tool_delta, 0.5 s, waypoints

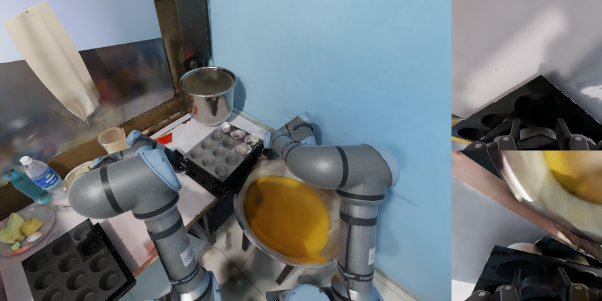R 163 870 788, -64 77 3, -6 -1 -100, 41. L -223 869 690, 63 77 8, -13 1 99, 40. Camera 952, -2 73 68, 100 3 0

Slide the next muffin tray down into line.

R506474492490499487499 L475473520490499489500
